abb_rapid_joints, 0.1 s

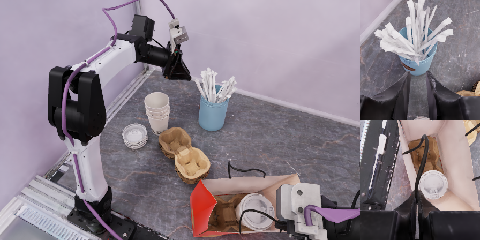R joints 51 54 77 -71 -28 -47, 80 -108 305, 0 76 -65, 94 22 25, 3. L joints 8 106 96 -34 58 37, 469 234 260, 49 -80 -35, -85 -53 3, 22. Camera -119 -2 733, 61 27 -74, 41 -91 0
T_ROB_R: MoveAbsJ [51.0,53.7,77.2,-71.3,-28.3,-46.6], vmax, fine, tool0;
T_ROB_R: g_MoveTo 2.5;
T_ROB_L: MoveAbsJ [7.8,105.8,96.5,-34.0,58.4,37.2], vmax, fine, tool0;
T_ROB_L: g_MoveTo 21.9;

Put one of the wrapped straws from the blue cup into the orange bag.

T_ROB_R: MoveAbsJ [50.6,53.9,78.6,-70.2,-28.8,-47.6], vmax, fine, tool0;
T_ROB_R: g_MoveTo 0.0;
T_ROB_L: g_MoveTo 21.5;
